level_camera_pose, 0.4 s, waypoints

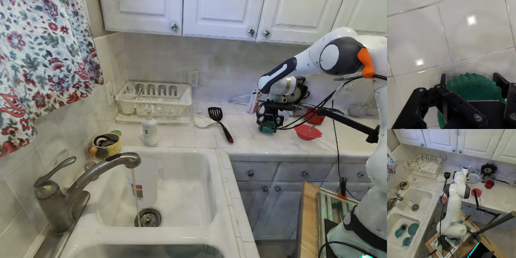R 468 549 930, 1 96 -26, -98 5 18, 77. Camera 569, 3 51 86, 100 -6 0
R617637482501596474402505518077

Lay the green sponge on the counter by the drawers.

R615640486496597476401500516062
